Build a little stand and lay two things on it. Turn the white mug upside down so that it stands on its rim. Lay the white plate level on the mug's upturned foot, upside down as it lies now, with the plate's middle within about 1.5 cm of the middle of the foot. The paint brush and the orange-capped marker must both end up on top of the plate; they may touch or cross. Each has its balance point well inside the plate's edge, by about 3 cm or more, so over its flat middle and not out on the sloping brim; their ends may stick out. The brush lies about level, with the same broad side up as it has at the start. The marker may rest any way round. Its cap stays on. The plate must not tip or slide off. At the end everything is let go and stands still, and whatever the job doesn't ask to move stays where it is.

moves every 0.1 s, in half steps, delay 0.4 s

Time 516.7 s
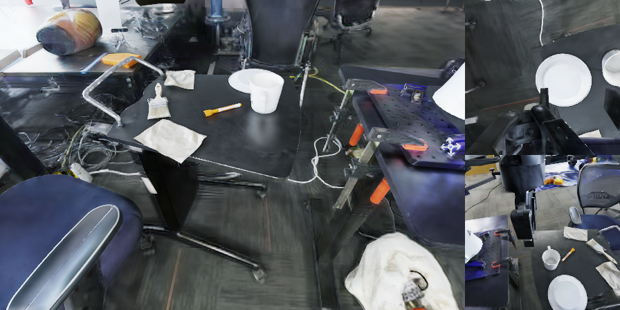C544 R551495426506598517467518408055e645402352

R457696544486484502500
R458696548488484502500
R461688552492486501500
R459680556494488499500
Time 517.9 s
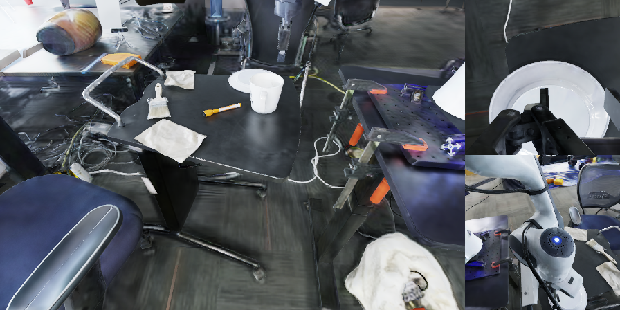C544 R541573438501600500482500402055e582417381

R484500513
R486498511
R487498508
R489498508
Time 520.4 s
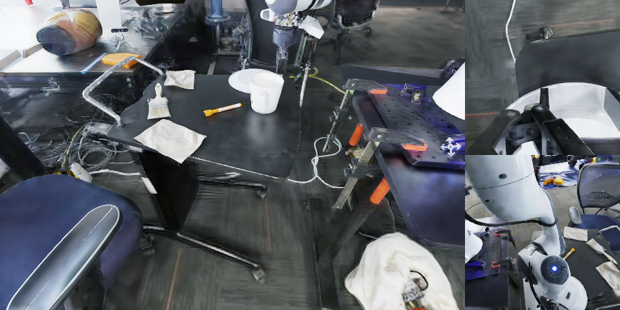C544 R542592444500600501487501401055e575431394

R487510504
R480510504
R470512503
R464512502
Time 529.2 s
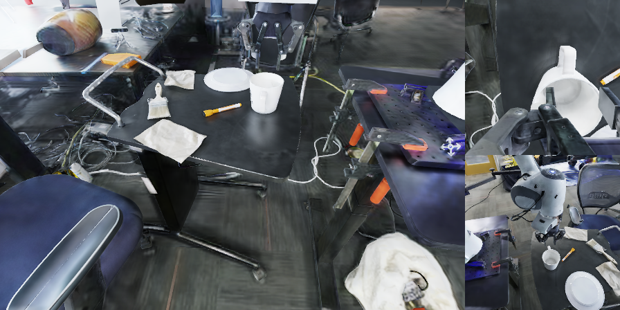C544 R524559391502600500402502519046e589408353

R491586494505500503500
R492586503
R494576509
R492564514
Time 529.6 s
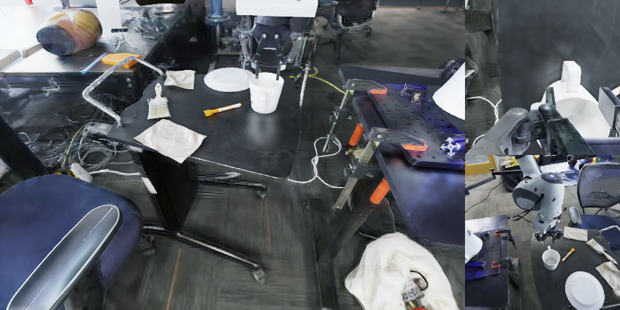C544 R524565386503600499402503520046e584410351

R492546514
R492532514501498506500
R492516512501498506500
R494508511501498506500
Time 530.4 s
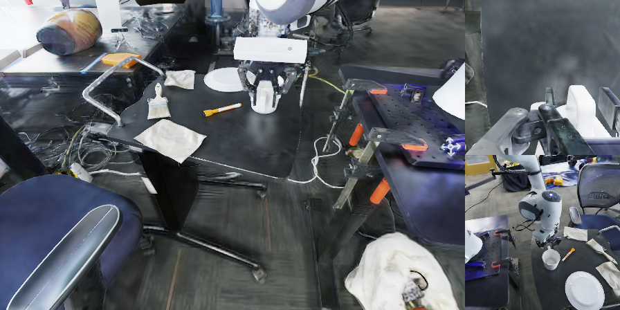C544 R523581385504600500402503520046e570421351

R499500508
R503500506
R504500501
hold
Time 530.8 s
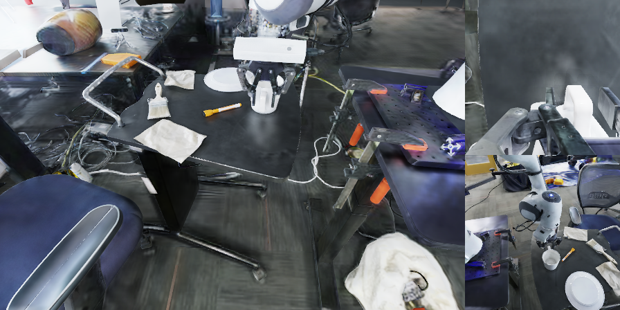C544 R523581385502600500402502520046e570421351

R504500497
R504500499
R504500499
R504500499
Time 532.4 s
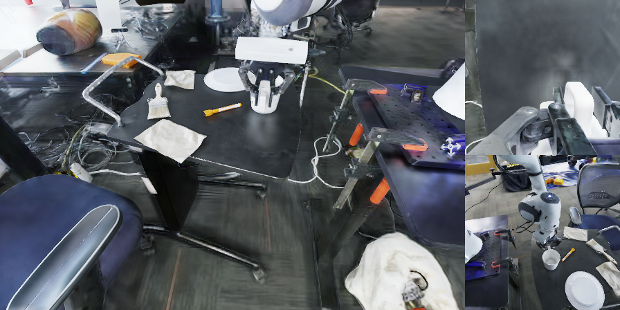C544 R523582386501600500402501519027e570421352

R500498500500500500484
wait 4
R500490500
R500484500
R500466502
R502446502500496500490
R510434510500482500490
R519428515498472498490
R534442530496452499490
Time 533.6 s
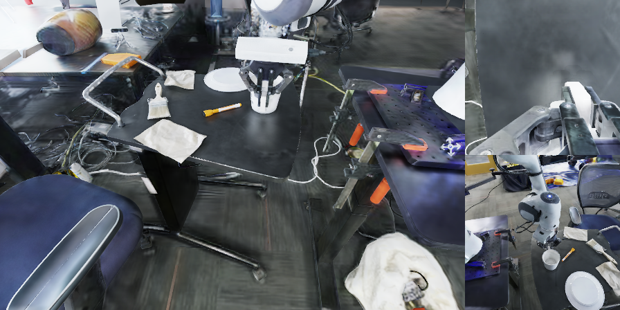C544 R523582386501600501402501519016e570421352

R547456546496434499490
R556472561496420499490
R558482573496412499490
R554486576496406499490
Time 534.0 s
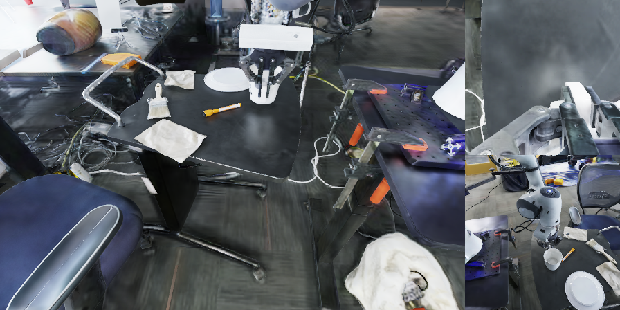C544 R523575389501600503400500510016e574417352

R548488577496404501490
R544488575498404502490
R542490574499402504490
R540490574499402504490
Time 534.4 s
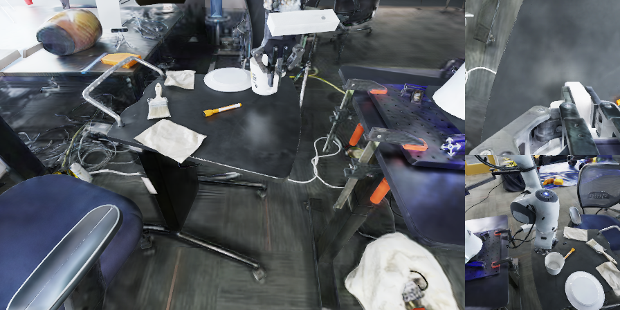C544 R531573398502600502404502471016e579413359

R536490577499402504490
R529488582499402504490
R521488584501402504490
R512488587501404504490
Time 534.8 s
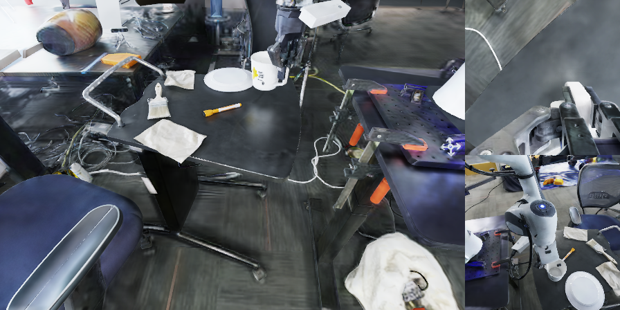C544 R539573410502600501429502430016e583413368

R504490591501404504490
R501494593500404502490
R501498595498402500490
R503504595498402498490
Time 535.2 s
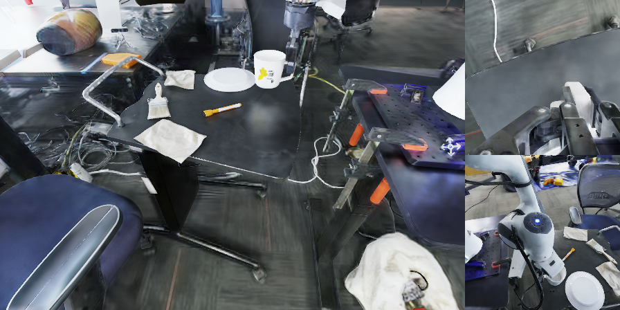C544 R546573421502600501470501405016e586413377

R503508597498404498490
R503514593498408498490
R502520589498412498490
R499532573498428498490
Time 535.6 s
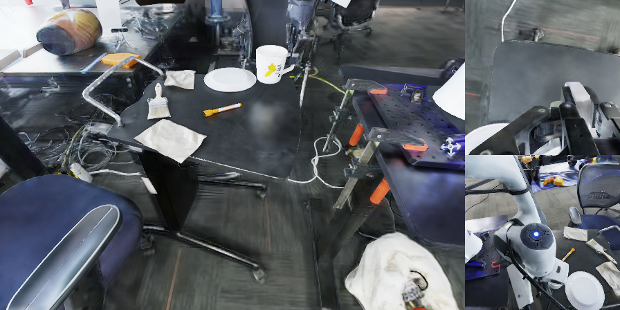C544 R548571433500600502518502402016e590413384

R497540562498442498490
R493548542496462499490
R489550528498478498490
R487542521498488498490
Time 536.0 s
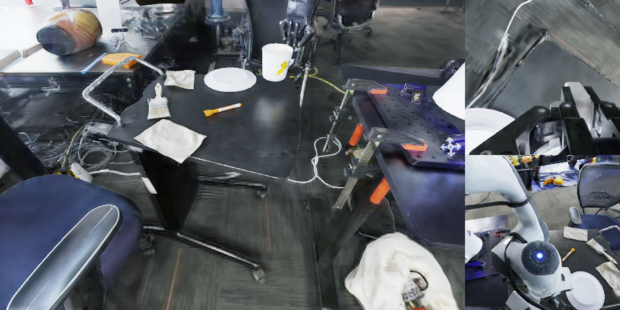C544 R550572445499600502560502420016e593416391

R485534517500492500490
R485522517
R487514519
R489510518
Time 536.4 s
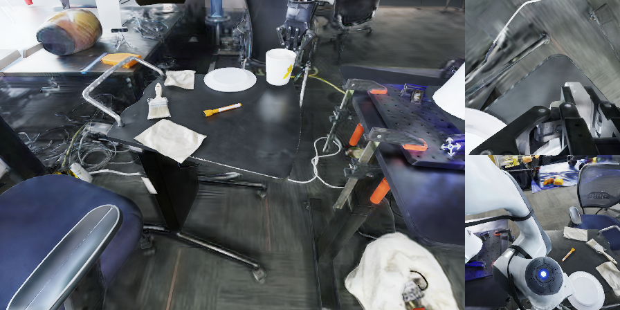C544 R551578449500600501574501432016e592420397

R489506518
R491506518
R491506516
R492506514
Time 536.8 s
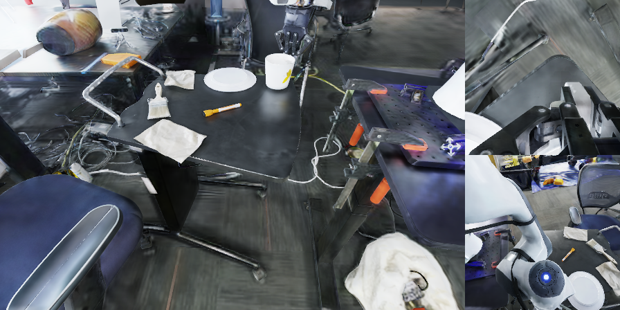C544 R551580449500600500575500433016e591422399

R496506511
R497504507
hold
hold
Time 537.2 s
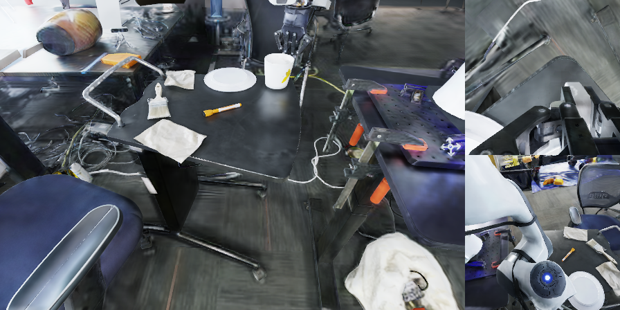C544 R550581450500600501575501434016e591422400

hold
hold
hold
hold
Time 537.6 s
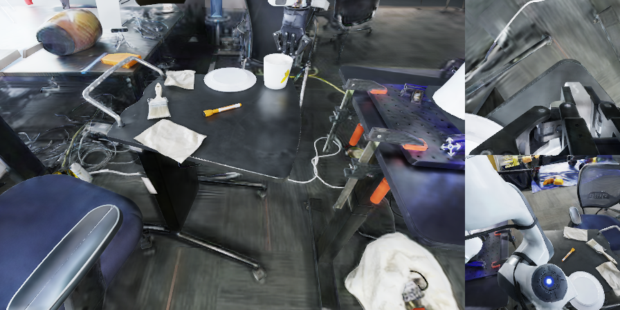C544 R550581452499600501576501434016e591423401

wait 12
R502498498500502500540
R502498498500502500540
R502498498500502500540
R503500495498502500534
R505504495494502501524
R503504495491502506515
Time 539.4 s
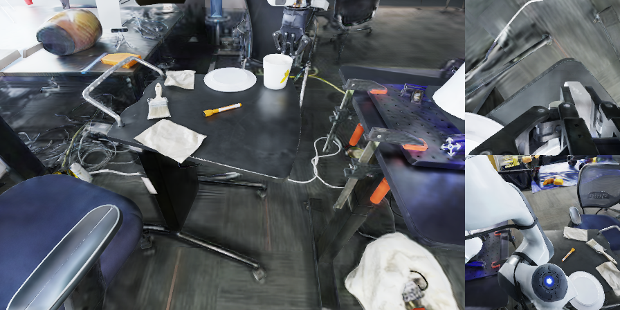C544 R549581452499600501576501435022e591423401

R501506496482500513505
R502506498473500521500
R502508500463498531500
R499510504454498539500
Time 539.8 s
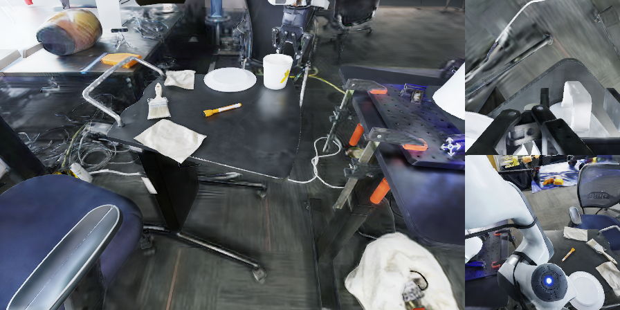C544 R549581452499600501575501434058e592423401

R492512510449498546500
R482516515446498550500
R474520515445500555500
R466522514445500557500
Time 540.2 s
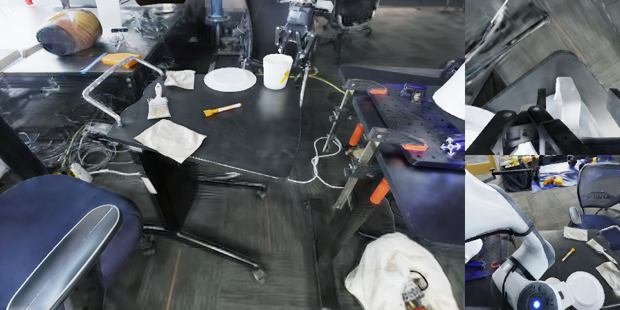C544 R551580450489599488575500433060e601423407

R460522513445500557500
R458520514445502557500
R456518514444502559500
R458516516444502559500
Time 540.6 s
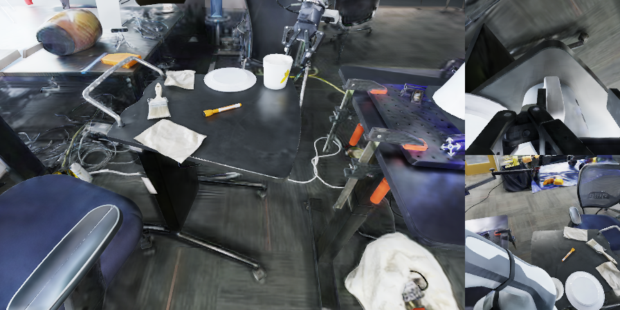C544 R555580450470588464575498434060e618429417

R460516517444504561500
R462516517446506561500
R464516517446506559500
R467516518446506559500
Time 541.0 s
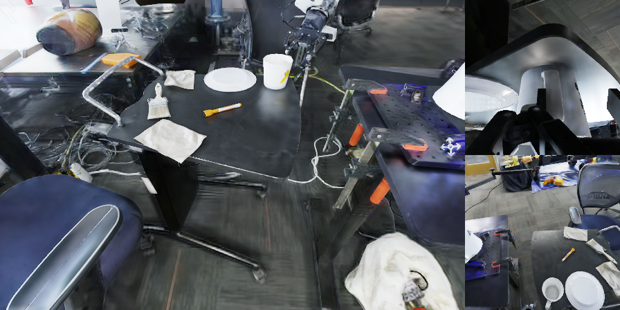C544 R553580448453566442576497434060e630444427

R469518520451506554500
R473520521458506548500
R477520520468506538500
R481516520477506529500
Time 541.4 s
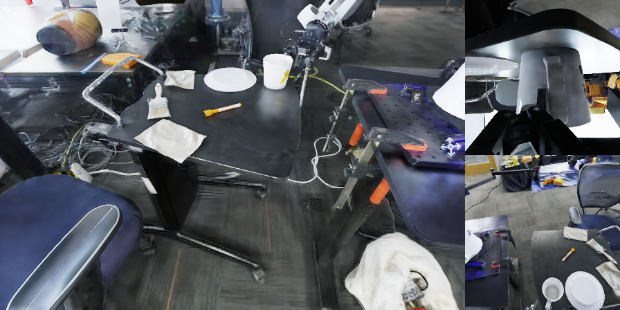C544 R552580447440535428576497435060e637464433

R485514519485506521500
R489510516490504514500
R492508514496504509500
R494506511495502507500
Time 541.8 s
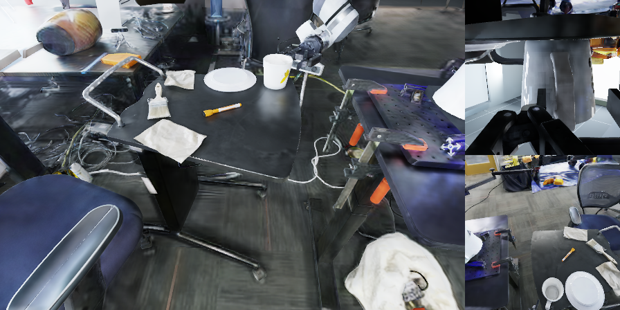C544 R549581447435508424576498435060e638484435

R494506509497502507500
R493508507497502505500
R494510503
R496508501
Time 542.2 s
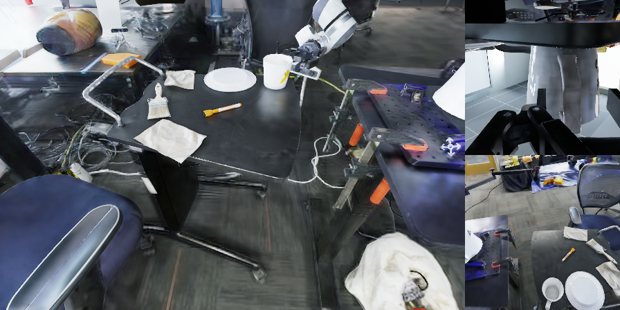C544 R549581449434502425575500434060e638491434

R498504500
hold
hold
hold
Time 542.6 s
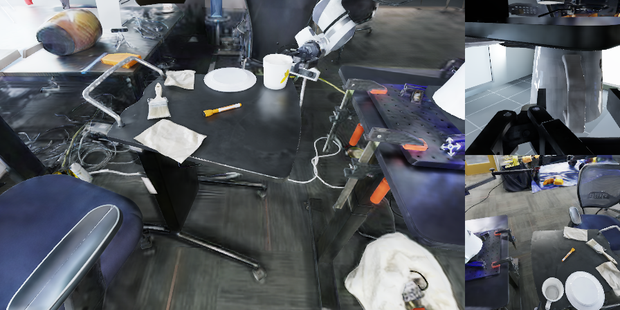C544 R548582449433499426574500433060e637493434

hold
R504498497
R504498497
R504498497
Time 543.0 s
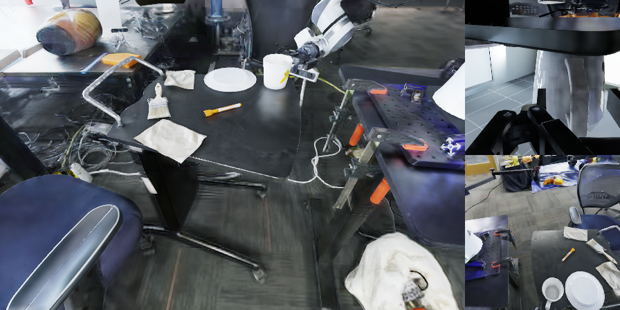C544 R547582450433499426574501433060e636494434

R504498497
R504498497
R504498497
R504498497
R503498495
R503498495
R501500496
R501500496
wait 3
R498502500500502500460
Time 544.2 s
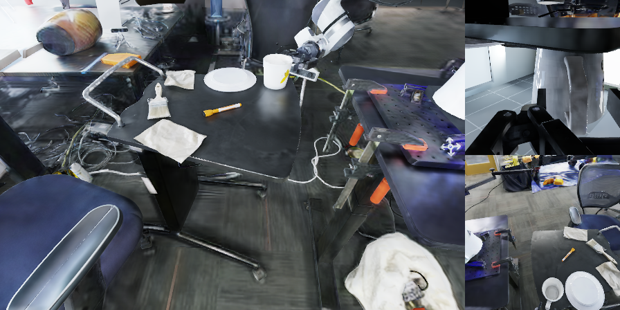C544 R548582450433500426574500433060e636494434

R498502502500502500460
R498502502500502500460
R498502502502502500460
R498502502502500500464
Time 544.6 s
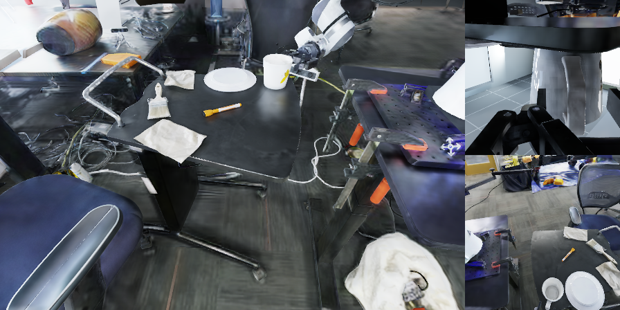C544 R548582449433500425575500433058e637493434

R498502502502500500474
R498502502500500500484
R498502500500500500484
R498502500500500500484
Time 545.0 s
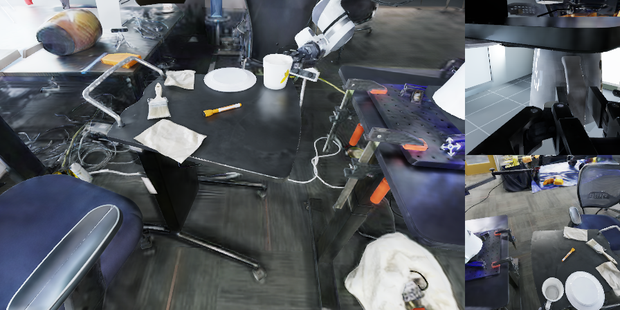C544 R548582449433499426574500433021e637493434

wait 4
R498494500
R498488500
R498474500490500488490
R498460500480500477490
R500448500459500454490
R502438500442500437490
R504442497424498416490e471424509
R503448493411498402490e461428507
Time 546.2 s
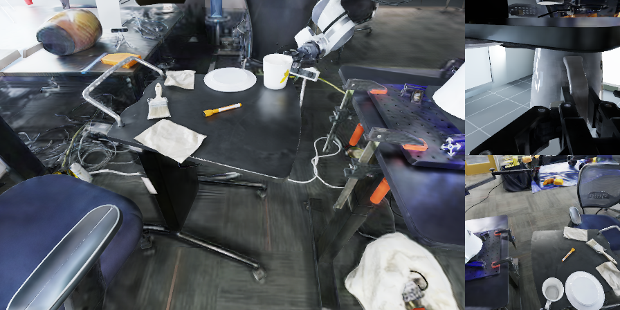C544 R548582449433500426574498433016e637492434

R502456489404496395490
R502458487400496394490
R502464487395496393490
R504468487393498393490
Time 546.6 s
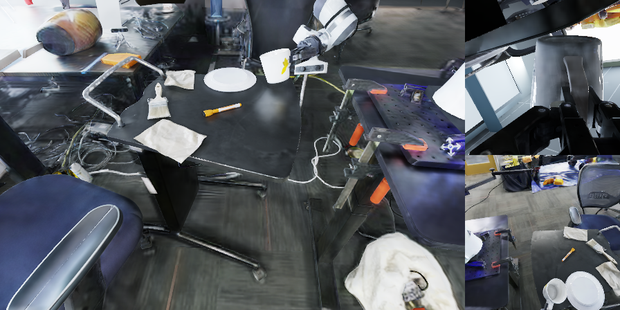C544 R548577451431501427566458437016e635486435

R504470487393498393490
R504472487393498393490
R502472487393498393490
R500474488391498392490
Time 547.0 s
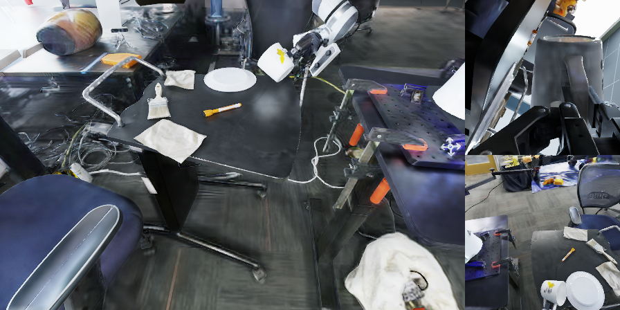C544 R548576451432504427528409469016e629480436

R500480488391498392490
R500486488391498392490
R502496489396498397490
R501504492399498402490
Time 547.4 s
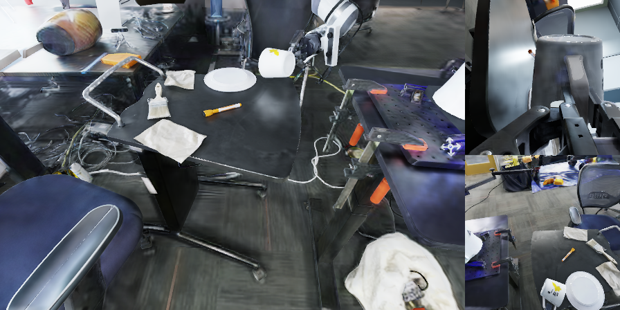C544 R548576451432504427475405518016e624477436

R501512494414498418490
R499520494427498434490
R497526494446496457490
R495528493461496475490
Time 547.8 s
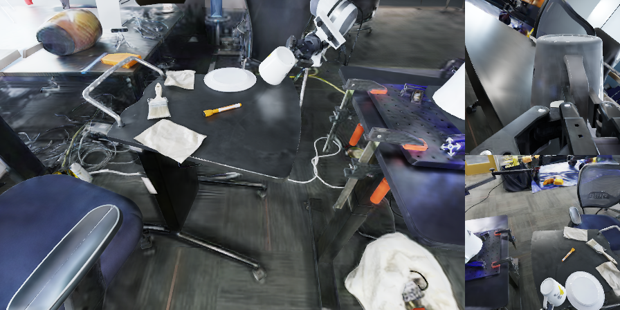C544 R549577450432505427435449556016e619477436

R495522493471496487490
R495514495477496494490
R497510494483496497490
R497510494486496499490
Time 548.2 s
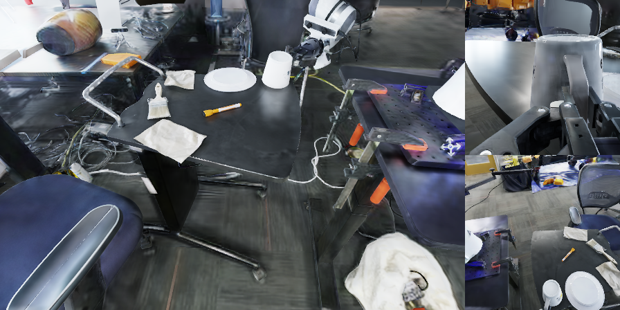C544 R550581450433506426426489566016e616479435

R497508494487496498490
R497508494487496496490
R497508494487496496490
R497508494487496496490
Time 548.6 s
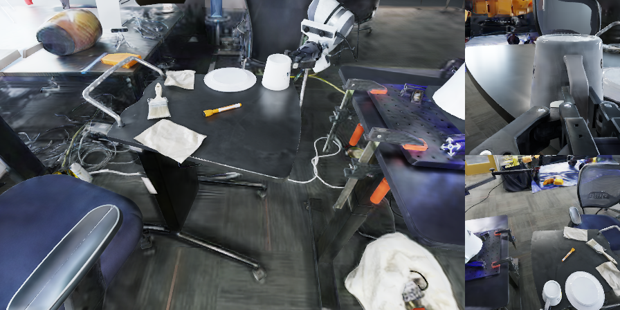C544 R549583450433504426426495567016e615482435

R497508494489496498490
R499504494494498499490
hold
hold
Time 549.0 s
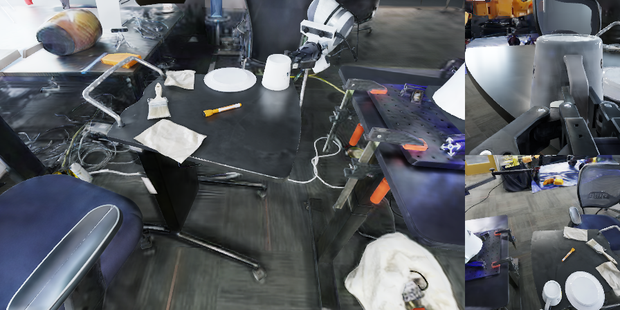C544 R549583450433503426426497567016e615484435

hold
hold
R500500502500500500524
R500500502500500500524
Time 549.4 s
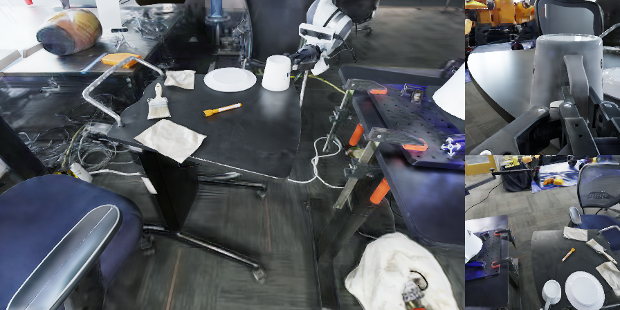C544 R549584449434500425425499566016e615487435

R500500502500500500524
R500500500500500500515
R505500505500500500505
R510500508
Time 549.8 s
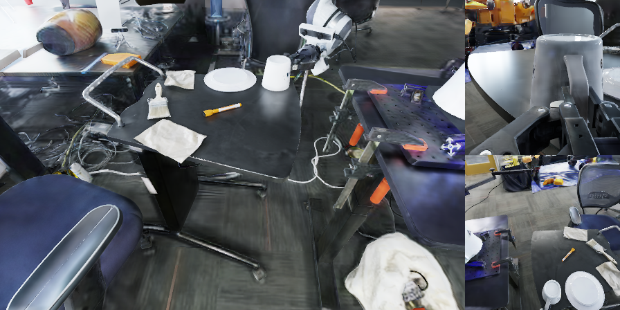C544 R549584449434500425425500566021e615487435

R523500524500506500500
R533500535500512500500
R540498552496528499500
R542496564492544499500
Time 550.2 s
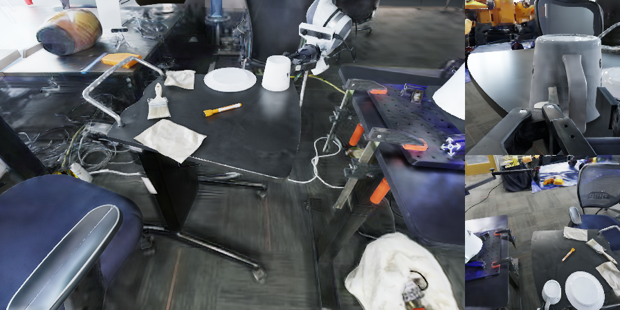C544 R549584449434500425425500566040e615487435

R526498566479554494500
R509504561467560486500
R479508551449552477500
R453510543436544471500
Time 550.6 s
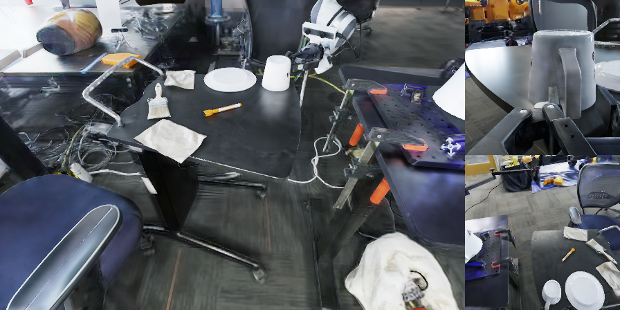C544 R552585454430502429429500570040e618487435

R432508541425538469500
R420510543421534467500
R419514537417530468500
R419518533415524469500
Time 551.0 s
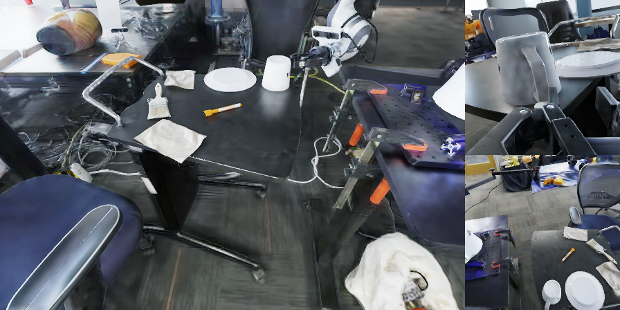C544 R555586464414497450450519585040e624487436

R419520523413518469500
R417520515412512471500
R416522505410506474500
R413522501411502477500
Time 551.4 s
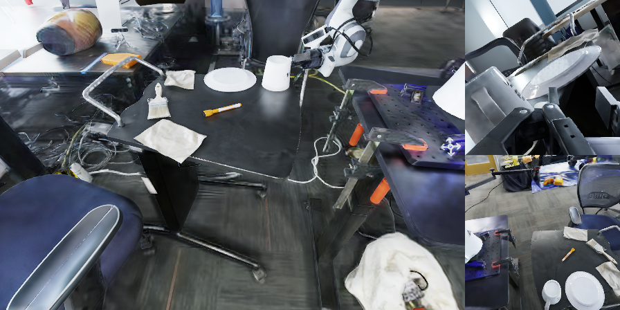C544 R544587471406495466469558576040e622488436

R411524502413500479500
R411526502415498481500
R414524499428500483500
R420522498441500486500
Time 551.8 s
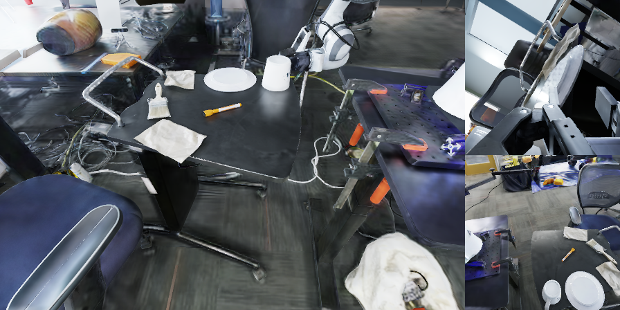C544 R532589473404495473483589543040e617489435

R428516493460502491500
R433510490475502494500
R443506490487504496500e468506492
R450504493493504497500e470498493
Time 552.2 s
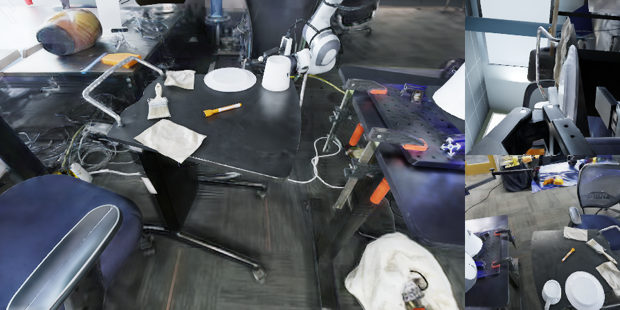C544 R519592471404492473491600503040e611494433

R463504497497504496500
R475506496
R486508502501504496500
R495508507501504496500
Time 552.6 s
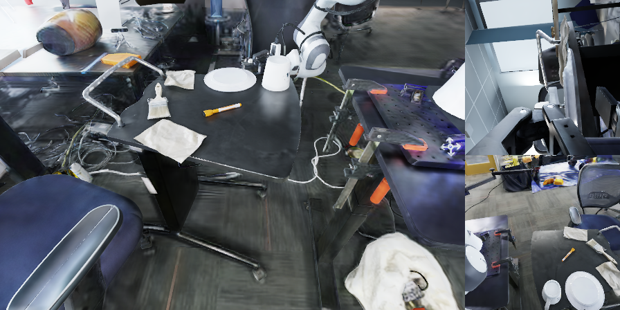C544 R510592468404490473493599489040e607497432

R499506508
R499506506
R499506506
R499506506
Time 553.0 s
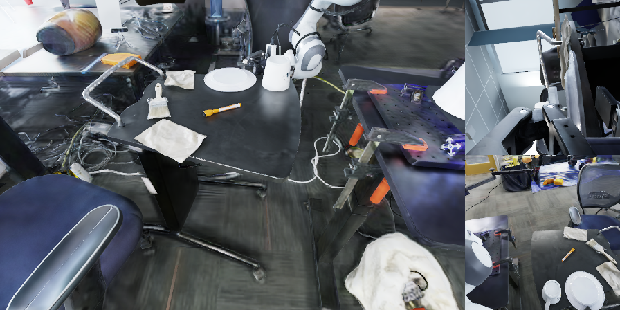C544 R506592467404490474493599488040e604497431

R499504504
hold
hold
hold
hold
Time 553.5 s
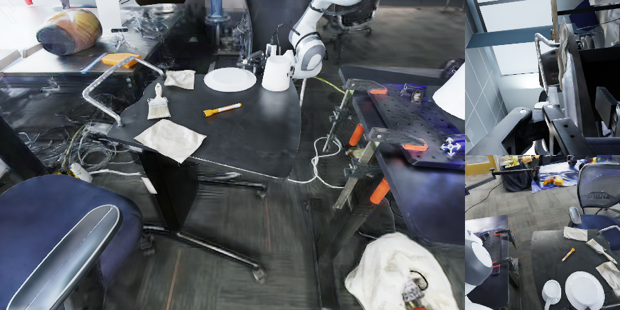C544 R506593468404491475494599488040e604497431

R498496498
R498496498500500500460
R500496498500500500460
R500496498500500500464
R500496498500500500474
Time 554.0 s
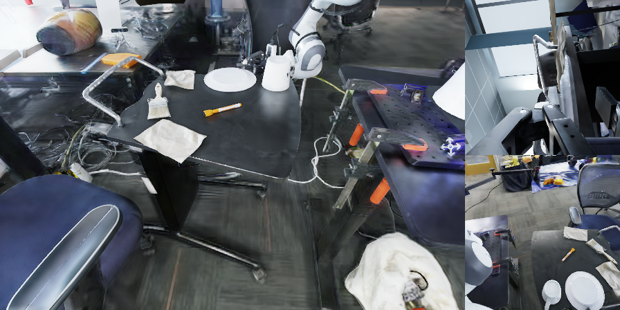C544 R506594468403492475495599488040e604497431

R500498498500500500484
R502498498500500500494
R504504497500500498495
R504504497500500498495
